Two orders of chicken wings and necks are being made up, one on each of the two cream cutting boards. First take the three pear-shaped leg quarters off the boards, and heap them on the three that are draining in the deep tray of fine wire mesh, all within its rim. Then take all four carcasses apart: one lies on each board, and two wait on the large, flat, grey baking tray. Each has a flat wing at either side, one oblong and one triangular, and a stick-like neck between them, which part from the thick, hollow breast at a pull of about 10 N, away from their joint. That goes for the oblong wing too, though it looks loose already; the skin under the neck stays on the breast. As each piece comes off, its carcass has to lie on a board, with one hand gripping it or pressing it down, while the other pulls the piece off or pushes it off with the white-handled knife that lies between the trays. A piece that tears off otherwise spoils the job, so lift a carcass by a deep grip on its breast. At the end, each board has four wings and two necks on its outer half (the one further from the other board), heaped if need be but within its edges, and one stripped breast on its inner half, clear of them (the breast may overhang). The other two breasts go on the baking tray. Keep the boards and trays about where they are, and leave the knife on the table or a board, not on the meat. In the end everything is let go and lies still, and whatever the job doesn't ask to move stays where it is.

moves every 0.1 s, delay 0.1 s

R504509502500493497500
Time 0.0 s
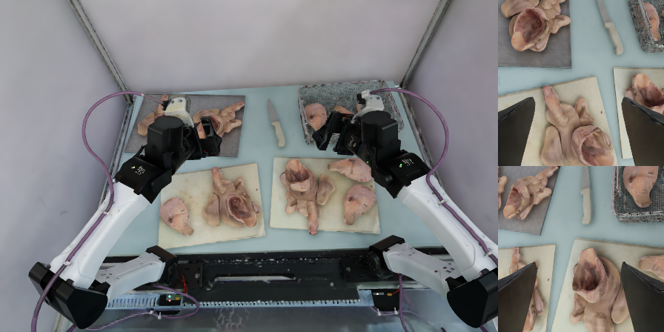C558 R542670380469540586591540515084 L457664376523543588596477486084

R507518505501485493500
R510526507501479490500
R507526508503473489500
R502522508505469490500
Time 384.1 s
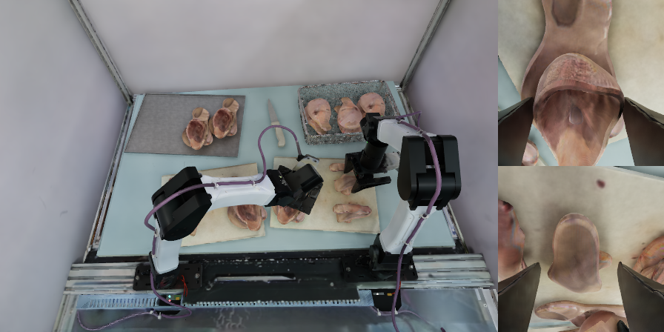C558 R569729372501600491511491401076 L520722359526581552587504451084

L508467512508496494500
L509467513508496493500
L509467513508496493500
L509468513508497493500
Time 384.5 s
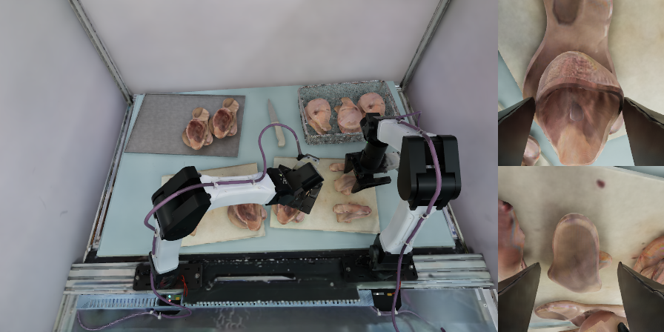C558 R569729372501600491511491401076 L519722359525582552587504451084

L509470513508497493500
L508474511507497493500
L506484507505498495500
L505497503502499497500
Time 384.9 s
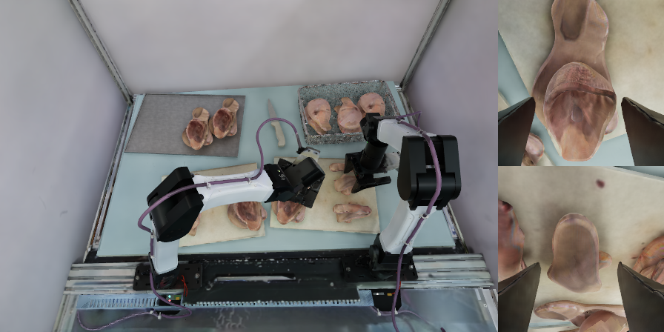C558 R569729372501600491511491401076 L521713362528576559589503454084

L504505500
L504507499
L503508498
L502508498
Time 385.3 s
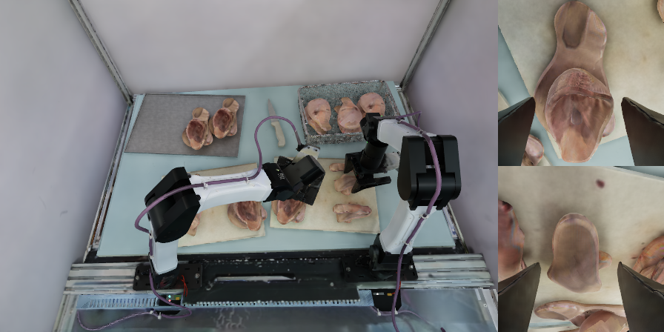C558 R569729372501600491511491401076 L522712363529575560589502455084

L500509497
L499509497
L499510496498501502500
L498510496498501502500
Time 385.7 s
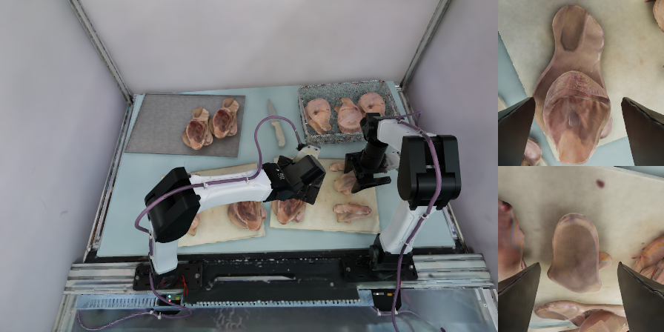C558 R569729372501600491511491401076 L522712363529574560589501455084

L498509496498501502500
L499507497
L500503498
hold
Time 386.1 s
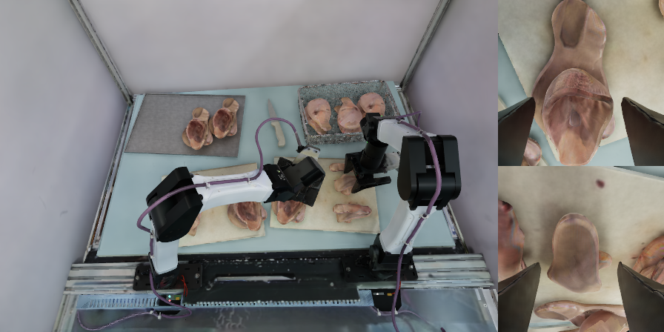C558 R569729372501600491511491401076 L522714362529576559589502454084

hold
hold
R500481500 L483484502501497499500
R500463500 L467470504501493499500
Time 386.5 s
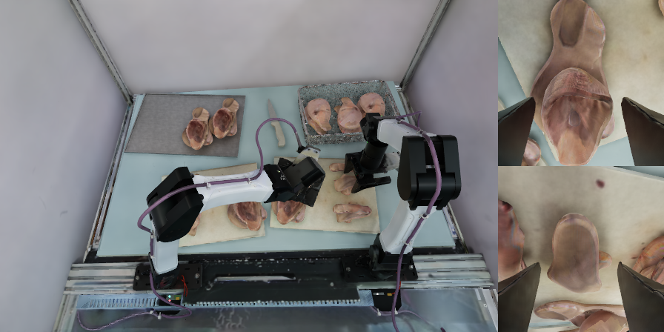C558 R569729371501600490511490401076 L522715362529576559589502454084

R500464502 L455463505502491498500
R500469506504499500500 L450454508503489497500
R500480504504499500500 L450455508503489497500
R500487503 L461470505502491499500
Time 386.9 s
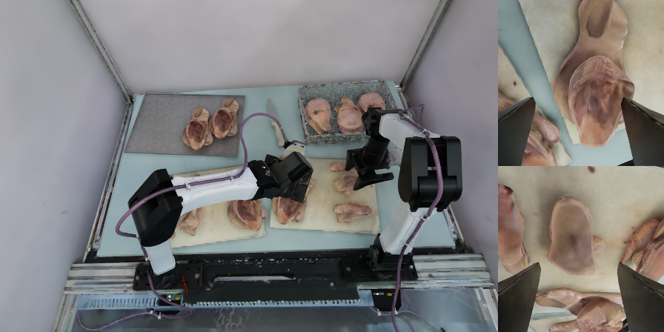C558 R569723370501599488511488401076 L510705363527575561592499461084

R503479503505497496500 L459477504502491502500
R506470503508495492500 L456480503501491503500
R509462502510493489500 L449476504502490502500
R508467503509494490500 L458475504502491501500
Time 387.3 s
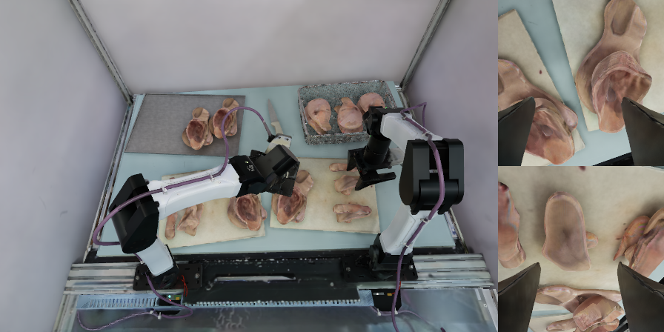C558 R570718370505599490512490401076 L500701363522575562594500467084

R507469501508493489507 L458473504503491501500
R508471500506492487507 L457474503503491501500
R509468498507491485505 L450475503502490502500
R508471501507493488500 L457478503502491502500
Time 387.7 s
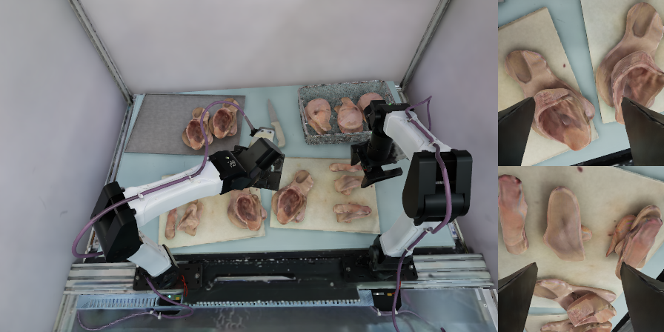C558 R572712369513599495516493402083 L492695364520574564596498472084

R509469501508493488500 L457476502502491502500
R510470500507493488500 L458479501501491503500
R509470500507492487500 L457480501501491503500
R508471501508492488500 L459478502502492502500
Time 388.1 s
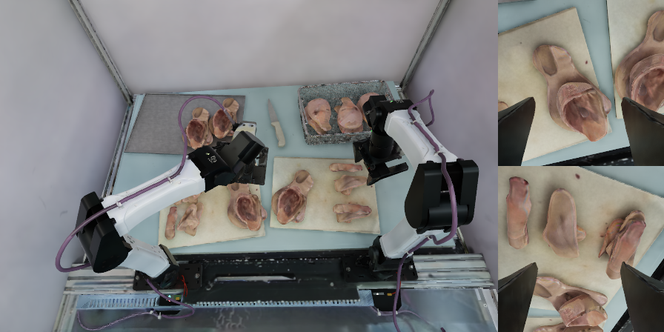C558 R574705367522598500521495402083 L481690365515574566598498480084

R507476502507494490500 L470481500502494502500
R508478502506495490500 L479487500502496502500
R507478503506495490500 L487491499502498502500
R506477504507495491500 L490491501502498502500
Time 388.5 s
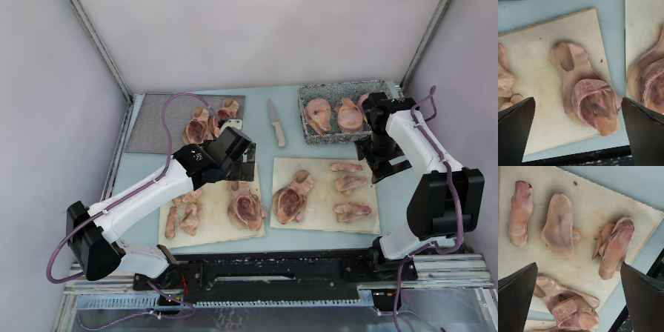C558 R575700366529596504525497403083 L475687365512574566599498485084

R506477504507495491500 L490491501502498502500
R506478504507495492500 L490491501502498502500
R506480504507495492500 L491490502503499501500
R505481505507496492500 L494490502503499500500
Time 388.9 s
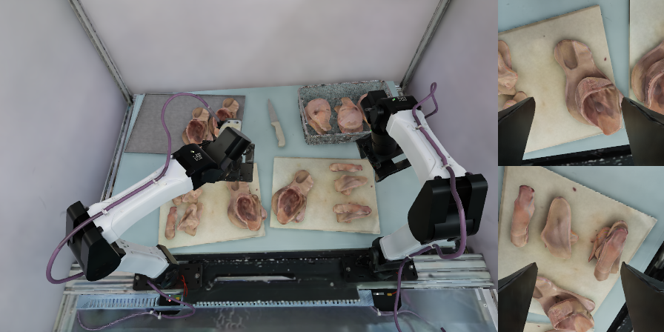C558 R576697365533594507528497404083 L473687365510575566599500486084

R505481505507496492500 L498491502
R504483506506496494500 L500496502
R504486506506497495500
R503488507505498496500 L501502500
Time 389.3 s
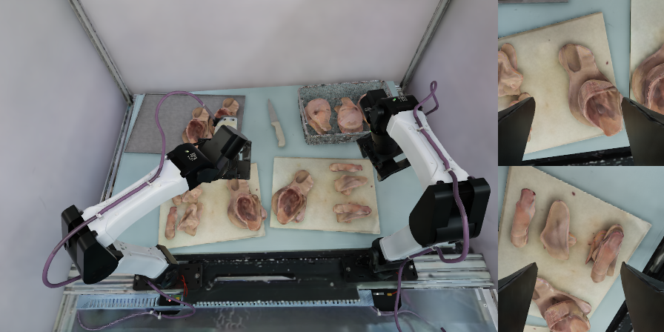C558 R577694365537593509530498405083 L472684365509573568599500487084

R502489507506498496500 L501502500
R502489507505498496500 L501502500
R502490508506498497500 L501503500
R501491507505498497500 L501503500
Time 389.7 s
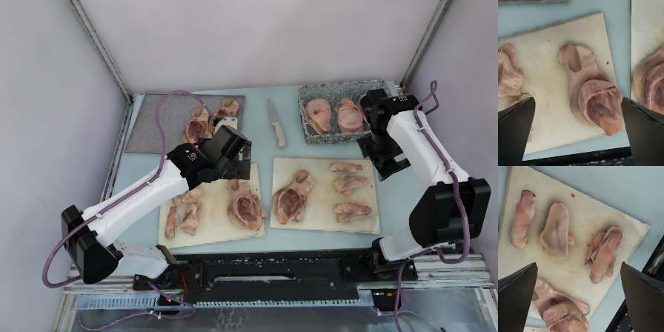C558 R578693365538592511531498405083 L472684365509573568599500486084

R501494505504499498500 L501502500
R500497504 L501502500
R500499504 L501502500
R500500502 L501502500
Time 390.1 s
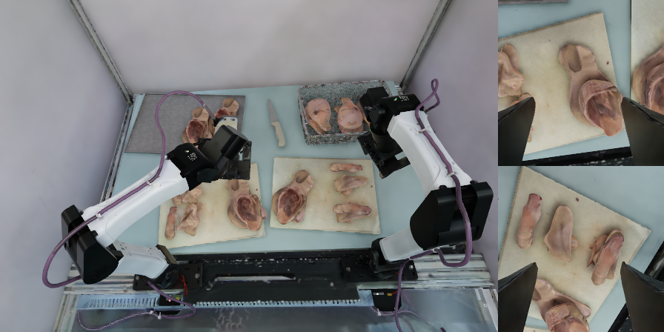C558 R578691366540591514532500405083 L472684365509573568599500486084

R499501502 L501502500
R499501502 L501502500
R499501502 L501502500
R500501501
